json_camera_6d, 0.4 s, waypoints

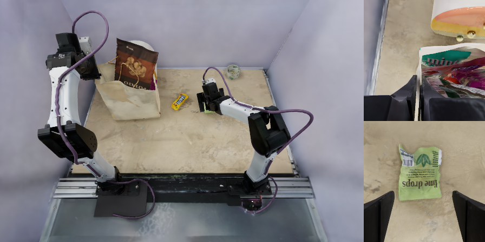R 166 -93 952, 7 -27 96, 97 -21 -13, 87. L -382 -204 761, -12 -24 96, 98 -17 8, 4. Camera 857, 0 -48 -88
{"right": {"position": [0.166, -0.093, 0.952], "rotation": [-0.233, -0.941, -0.247, 0.970, -0.207, -0.127], "gripper": 0.087}, "left": {"position": [-0.382, -0.204, 0.761], "rotation": [-0.147, -0.954, -0.261, 0.982, -0.172, 0.077], "gripper": 0.004}}

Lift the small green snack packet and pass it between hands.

{"right": {"position": [0.161, -0.084, 0.991], "rotation": [-0.220, -0.944, -0.247, 0.972, -0.191, -0.135], "gripper": 0.087}, "left": {"position": [-0.382, -0.205, 0.762], "rotation": [-0.147, -0.954, -0.263, 0.982, -0.173, 0.076], "gripper": 0.000}}
